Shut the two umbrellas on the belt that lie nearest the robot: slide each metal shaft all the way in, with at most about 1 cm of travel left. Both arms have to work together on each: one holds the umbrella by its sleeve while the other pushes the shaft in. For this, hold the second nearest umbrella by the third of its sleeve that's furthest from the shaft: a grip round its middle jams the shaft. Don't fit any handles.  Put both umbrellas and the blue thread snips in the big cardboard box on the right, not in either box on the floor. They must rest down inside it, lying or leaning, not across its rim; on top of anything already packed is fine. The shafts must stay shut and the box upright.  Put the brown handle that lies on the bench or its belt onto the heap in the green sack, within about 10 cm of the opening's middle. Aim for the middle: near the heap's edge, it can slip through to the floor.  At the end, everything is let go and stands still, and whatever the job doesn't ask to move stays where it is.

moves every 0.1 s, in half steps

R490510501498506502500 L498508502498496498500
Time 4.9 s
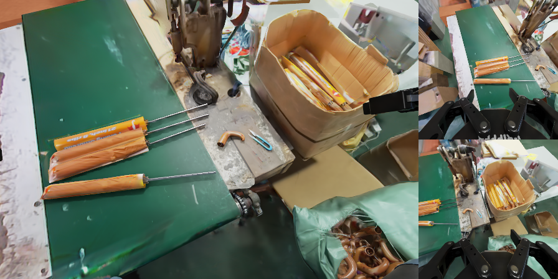C560 R583586318492587548599501515087 L402588290493589545599500515088

R482522501498510502500 L496518504498492498500
R456554503492526505494 L488544507494478494500
R432582504488540507494 L481570513491466489500
R399620508483558513487 L471606518487448483495
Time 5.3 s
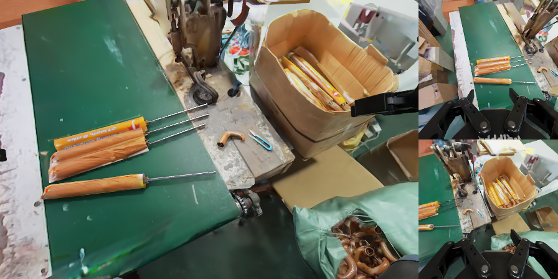C560 R580589318494588547600503508087 L401591290492590544598498521088

R375648508479572515487 L462634524483434477495
R357668509477582517486 L456658529482422473492
R347680508475588518486 L452676531478414471490
R343686508475592518486 L452686533478408471493
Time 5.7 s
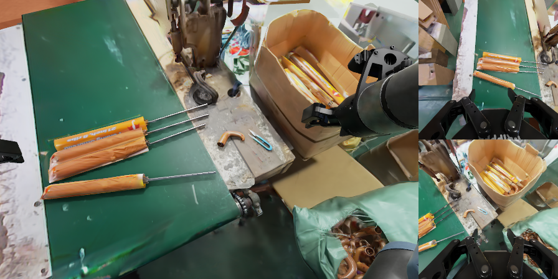C560 R562610319501593538596510473071 L396610294490594533585491552082

R339690508473594518486 L450692533476406470495
R339692508473594518485 L450694533476404470494
R337692508473594518486 L450694533476404468500
R337694508473594518485 L450694533476404468494
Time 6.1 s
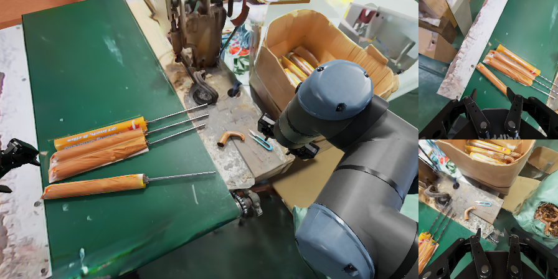C560 R543633321506597525577511437057 L389632298492598520557488581076

R337694508473594518486 L452694535474404468494
R337694506473594520486 L452692533474406468493
R337692508473594520487 L454690533476406470494
R347678508475588518488 L458668529478416473495
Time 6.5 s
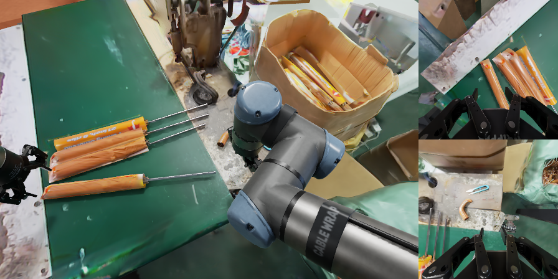C560 R526653322506599513551508414046 L384653301499600509524491597071

R357664507475580516489 L462648528481426477500
R387630505481564513493 L469614520485442481500
R412600504485548511494 L477586517489458487500
R442564502490532507500 L485556509493472492500
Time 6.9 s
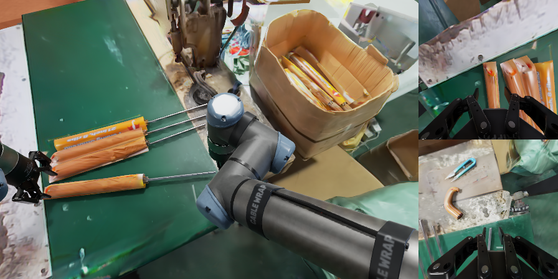C560 R509673323502600502519502402034 L380670305507600502493499600068

R466538502494518506500 L492532505496484496500
R480520501496510502500 L494518504498492498500
R490510501 L496508502
R494504502 L498504502
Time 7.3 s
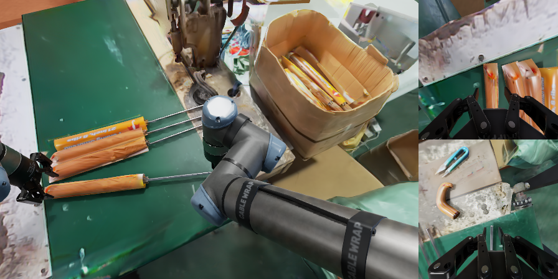C560 R506676323500600500513500401033 L379673305508600501488500599068

R496502502
hold
hold
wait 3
R500510498 L498504496500498500493
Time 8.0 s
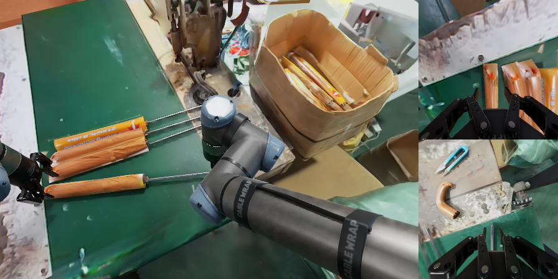C560 R506676323501600499513499401033 L379674305508600501488500599068

R500520498 L496508494500498500493
R500534498 L497514492500496500489
R502548498 L497520488500496500489
R502550498 L499526490500498500494
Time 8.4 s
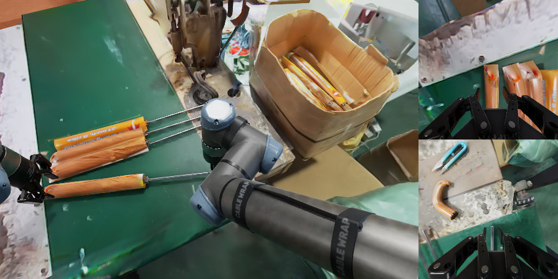C560 R505680323500600500513499401033 L378675305508600501487500599059

R502550498 L499532492500498500495
R502538498 L500536494
R502526498 L500538496
R500516498 L502540498
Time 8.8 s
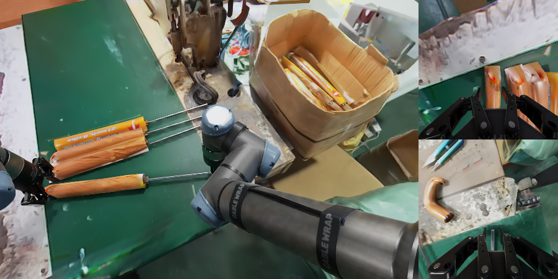C560 R505684323500600500513499401033 L378679304508600502486500599056

R500508498 L502540498
R500504500 L502540498
L502538498
L502528498
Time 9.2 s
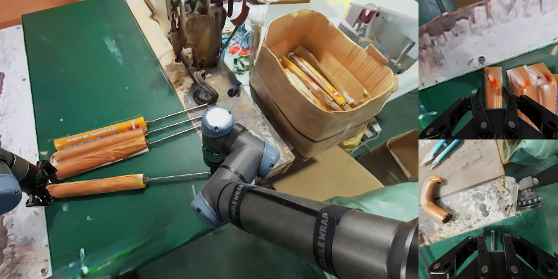C560 R505686322501600500513499401033 L378683304508600502486500599056

L502520498
R500498500502500500466 L502512498500500498460
R500500500502500500466 L502508498500500498460
R500500500502500500466 L502506498500500498460
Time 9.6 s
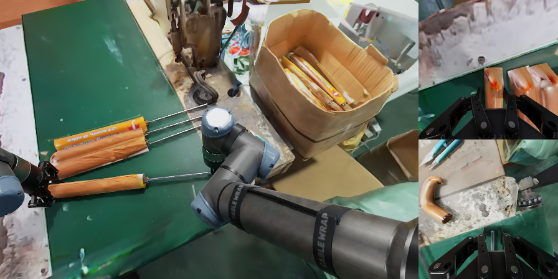C560 R506686322501600500513500401025 L378685304508600502486500599050

L502504498
R500498500500500502482 L502504498498500500460
R500498500500500502491 L502504498498500500465
R500498500500500502491 L502502498498500500465
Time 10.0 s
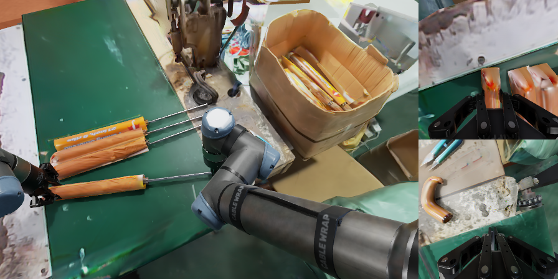C560 R506685322500600500513500401009 L378685304509600502486499599035

R500500500500500500491 L502502498498500500465
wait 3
R492496494 L502500494
R483494489 L503500490
R469488480 L505496482
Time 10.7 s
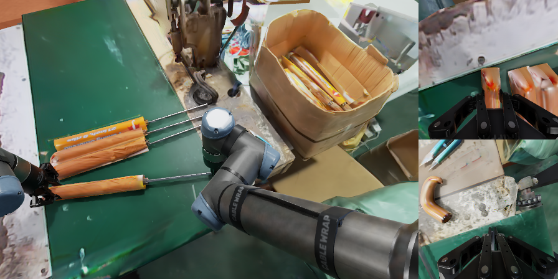C560 R505685322501600500513500401009 L378685304509600501486500599035

R456482473 L506492474
R440482470 L506490472
R428482469 L506490474
R402486470 L503490482
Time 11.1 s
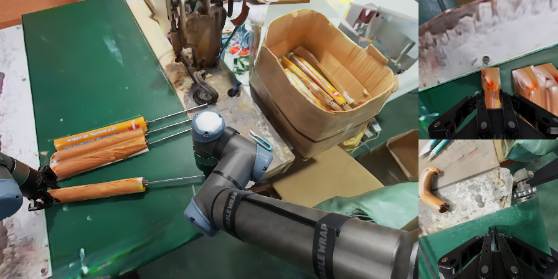C560 R499683318501600500513500401009 L378684301509600501486500599035

R378490472 L503492488
R359496473 L502496494
R345498474 L502496496
R341500476
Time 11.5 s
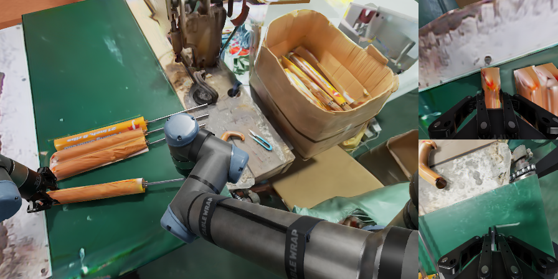C560 R483683315501600500513500401009 L379684300509600501486500599035

R337502476
R355502479
R373502480
R401502484
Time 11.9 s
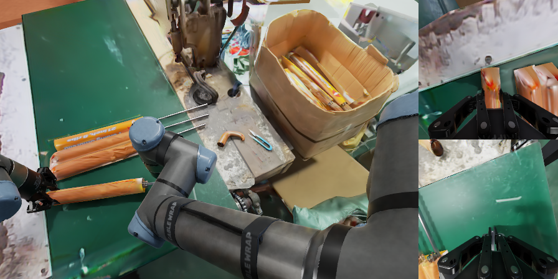C560 R466683313501600500513500401009 L379684300509600501486500599035

R425502487
R442500490
R454500493
R468500496
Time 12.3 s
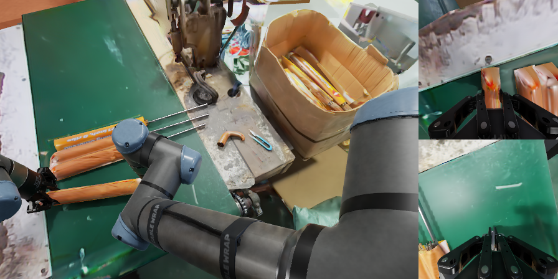C560 R458683312501600500513500401009 L379684300509600501486500599035

R478500497
R486500499
R488500497
R490498497
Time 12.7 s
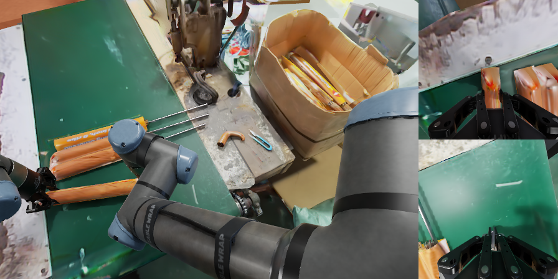C560 R457683312501600500513500401009 L378683300508600501486500599035

R490498497 L504502502
R490498497 L504502502
R490498497 L504502502
R492496497500500502540 L504502502
R492496497500500502540 L504502500
R492492497500500502540 L504502500
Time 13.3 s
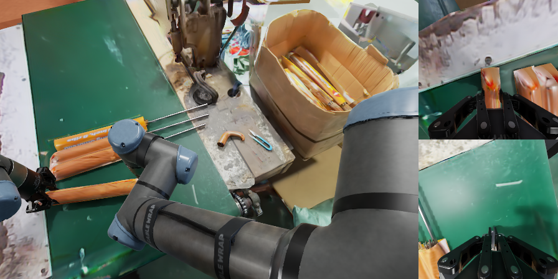C560 R457683311501600500513500401015 L378683300508600501486500599035

R492490497500500502540 L504502500
R498480500500500500538
R498470500500500500522
R486450499500498502510
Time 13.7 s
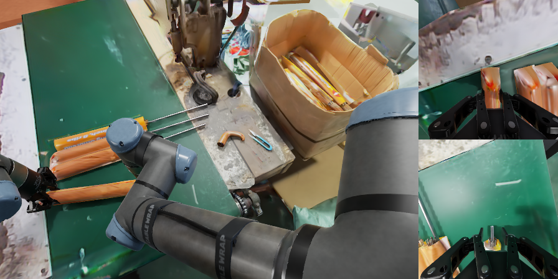C560 R456681311501600500513500401054 L379684300509600501486500599035

R476432496500498502510
R439438490500498504500
R405450486498498506500
R361466479497498508500
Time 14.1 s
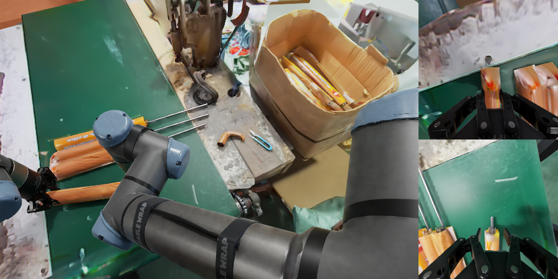C560 R452674311499600500513500401059 L379684300509600501486500599035

R325482473497498510500
R306492470497498510500
R296498467499498510500
R314510468499498510500
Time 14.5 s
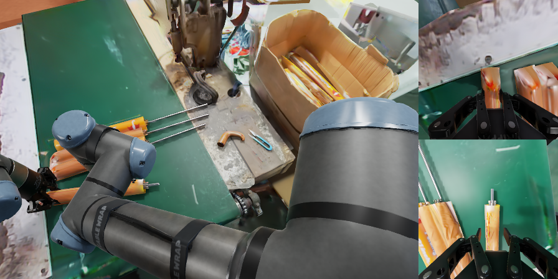C560 R428672308495600499514500401059 L379684300509600501486500599035

R335520472499498508500
R379544478500498506500
R415564485
R449566489
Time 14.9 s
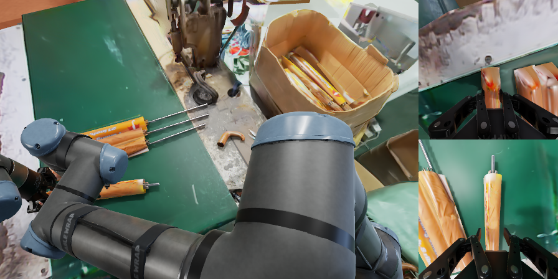C560 R412676305492600499515500401059 L379684300509600501486500599035

R468562494
R482550495
R490542497
R494530498
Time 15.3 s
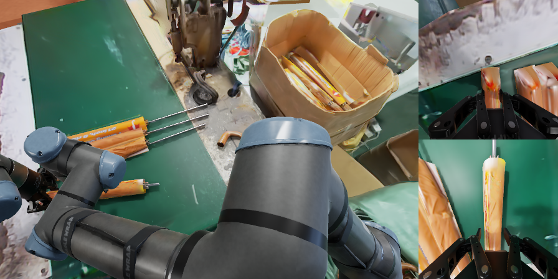C560 R409682305492600499515500401059 L379684300509600501486500599035

R496522498
R498516498498500500460
R500514498498500500460
R500510498498500500460
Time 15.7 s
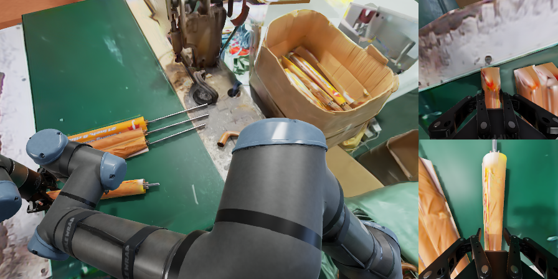C560 R409684304491600499515500401051 L379684300509600501486500599035

R500508498
R500506500500500500460
R502504500500500498465
R504498498500500498465
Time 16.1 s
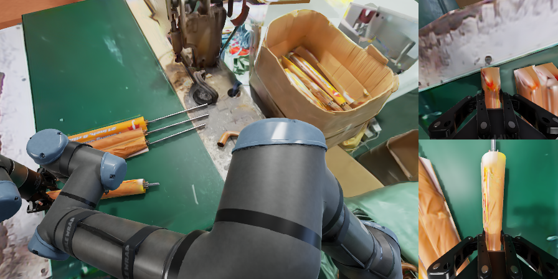C560 R409684304491600498515500401035 L379684300509600501486500599035

R504498498500500498465
R504498498
hold
hold
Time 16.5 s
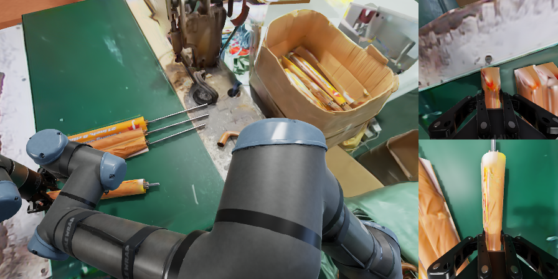C560 R409684304492600498515500401035 L379684300509600501486500599035

hold
L498498502500500500523
L498498502500500500523
L498494502500500500523
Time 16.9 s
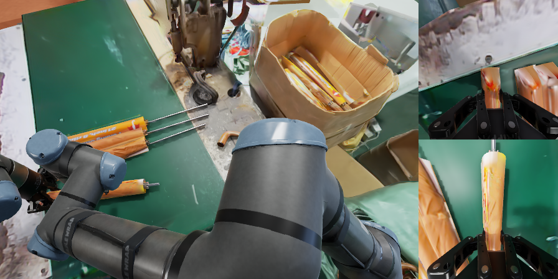C560 R409684304492600498515500401035 L379684300509600501486501599036

L498490502502500502523
R510488503 L496476502502500502521
R518478503 L496462500500500500505
R545448511 L490428499
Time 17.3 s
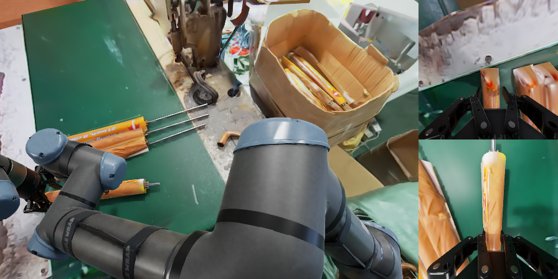C560 R410683304492600498515500401035 L379682300509600501486500599058

R569422518 L484396501
R608400539500510500490 L486394529500494500500
R637386557500518500490 L488402555500486500500
R661384578500528500490 L496436594500476502500
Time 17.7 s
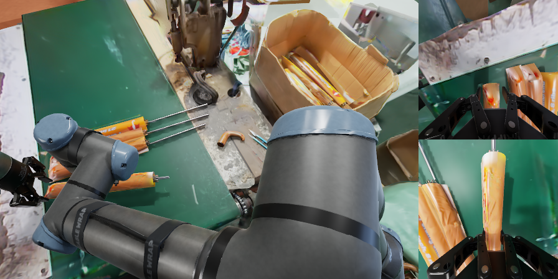C560 R421672308492600499512500401035 L377670302509600501483500599058

R678388594500536500490 L504468625500468500500
R688392604500540500490 L508502625500468500500
R691394610500542500490 L511528615500470500500
R693396614500542500490 L509542583500478500500
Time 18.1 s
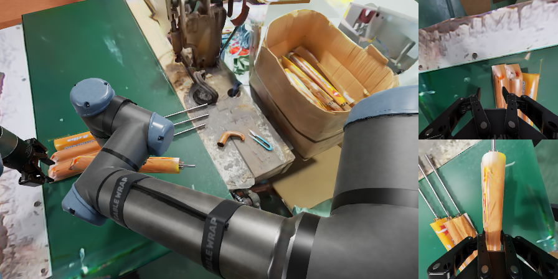C560 R440660319492600500498500400035 L377668315509600502472500596058

R695398615502544500490 L507550555500486500500
R695398615502544500490 L504540532500494500500
R697398615500544500490 L503528516
R697398615500544500490 L501516510
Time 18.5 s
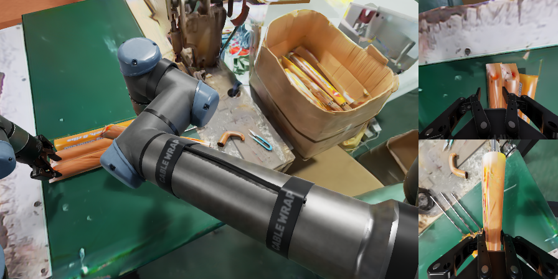C560 R466646334492600502478500402035 L378673321508600502467500594058

R697398615500544500490 L502508506
R695398615500544500490 L502504504
R695396617500544500490
R697400617500544500490
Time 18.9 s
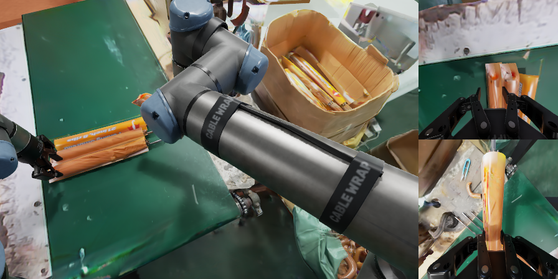C560 R489634348492600503461500408035 L378674322508600502467500594058

R699406619500544500490
R703416619500544500490
R705424619502544500490
R709436621502544500490
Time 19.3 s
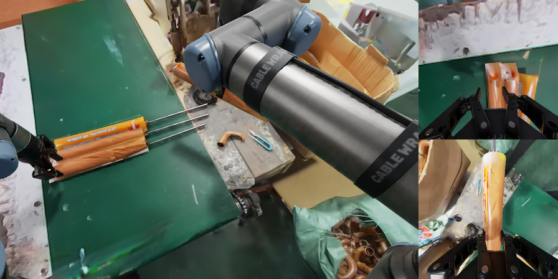C560 R513624363493600504445500417035 L378674322508600502467500594058

R711448622502542500490
R715462622500542500490
R715476622500542500490
R717488622500540500490
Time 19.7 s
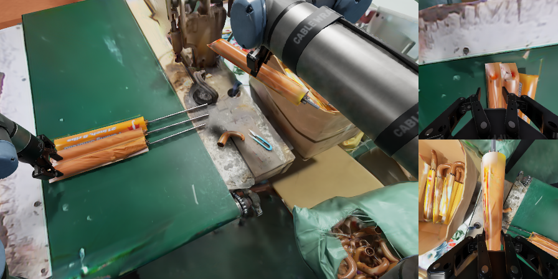C560 R538619378494600506431500428035 L378674322508600502467500594058

R717496622500540500490
R717502620500540500490
R717506620500540500490
R701508611500538500490
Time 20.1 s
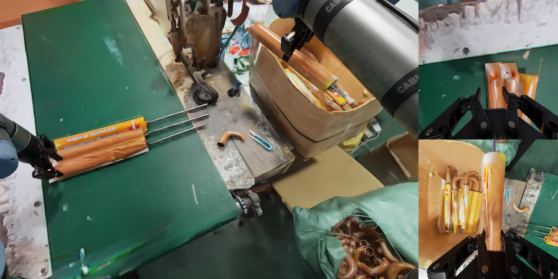C560 R564618392495600507420500440035 L378674322508600502467500594058

R688508604500534500490
R649508582500528500490
R614506563500522500490
R574504541500514500490
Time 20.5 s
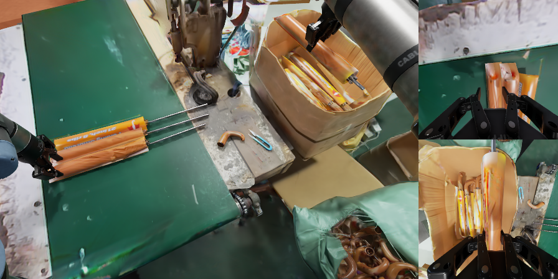C560 R583619403496600508413500451035 L378674322508600502467501594058

R545504525500508500490
R523502513
R512502507
R506502502
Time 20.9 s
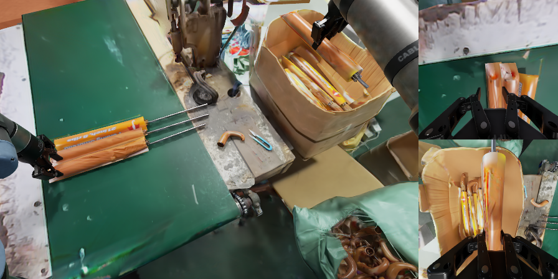C560 R587619405496600508412500453035 L378674322508600502467500594058

R502502502
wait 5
R500512500
R500526500
R500564500
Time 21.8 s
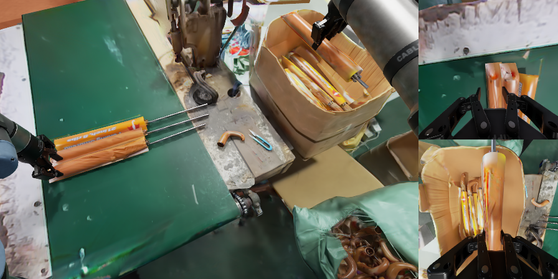C560 R587620405496600508412500453035 L378674322508600502467500594058

R500600500
R500648500502500502490
R500684500
R500710498504502502490
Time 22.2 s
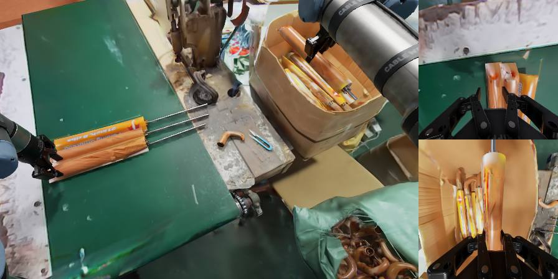C560 R587636406496600508412500453035 L378674322508600502467500594058

R498726498504502504490
R498728496506504504490
R498728496506504504490
R500700496506502502490
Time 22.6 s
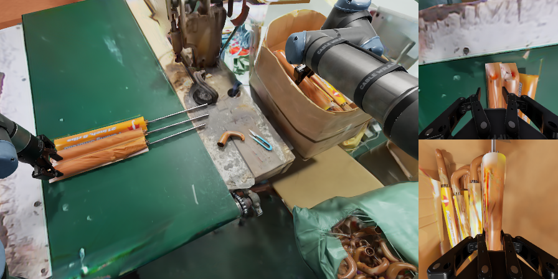C560 R587660406495599510411500454035 L378674322508600502467500594058

R500672496
R500632496
R500600496
R500574496
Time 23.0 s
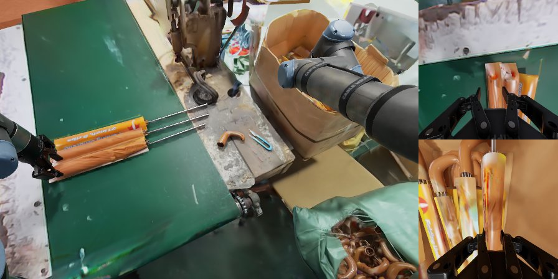C560 R587680406494599512411500454035 L378674322508600502467500594058

R500558498
R500540498500502502516
R500528498500502502516
R500516498500502502516
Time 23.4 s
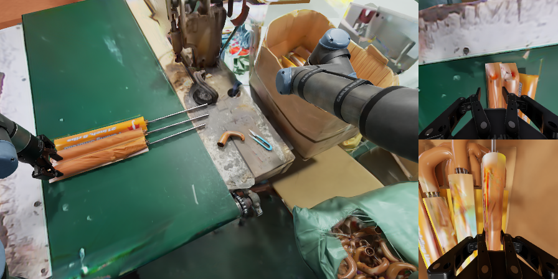C560 R587686406494599512411500455037 L378674322508600502467500594058

R500510498500500500516
R500506498500500500511
R500504498
R500504498
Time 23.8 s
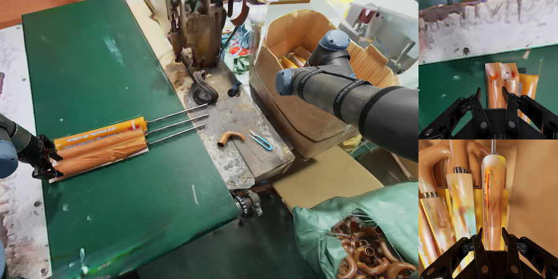C560 R587686405494599512411500455051 L378674322508600502467500594058

hold
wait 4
R500486500
R500472500
R500434500
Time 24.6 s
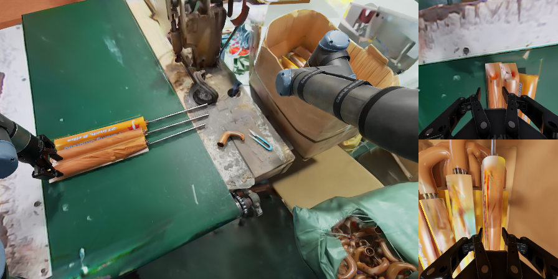C560 R587687405494599512411500455051 L378674322508600502467500594058

R498396502
R498350502
R498314502
R498286502
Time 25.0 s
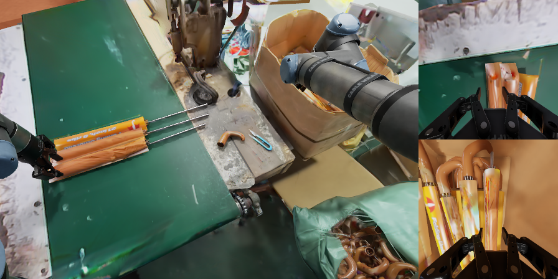C560 R587671405494599512411500455051 L378674322508600502467500594058

R500270502
R492262497
R486260495
R455282483498488498500
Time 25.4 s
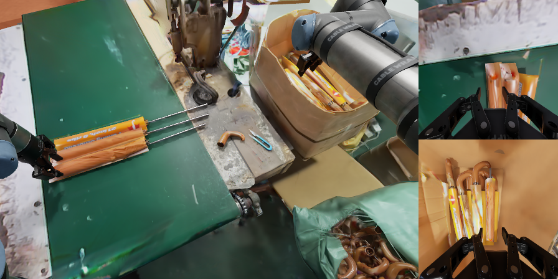C560 R586644405494599512411500455051 L378674322508600502467500594058

R424306471498476498500
R377354454494456494490
R340396440493438492490
R310434430491426489484
